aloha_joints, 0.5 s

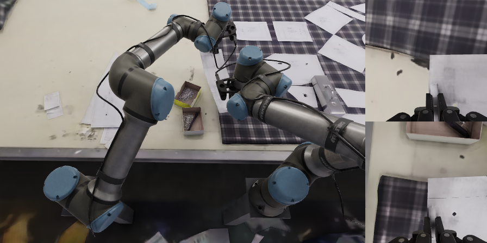R joints -49 -78 -129 -65 89 -59, 357 -245 123, 0 0 -100, 98 19 0, 8. L joints -122 -145 -42 -64 101 48, 733 -175 125, 35 -3 -94, -92 -20 -34, 8. Camera -180 -17 925, 50 0 -86, 1 -100 1
[-2.122, -2.537, -0.741, -1.117, 1.760, 0.840, 0.10, -0.847, -1.361, -2.244, -1.132, 1.560, -1.036, 0.10]

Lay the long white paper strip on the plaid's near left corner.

[-2.150, -2.556, -0.724, -1.115, 1.747, 0.859, 0.00, -0.830, -1.313, -2.295, -1.128, 1.560, -0.972, 0.00]
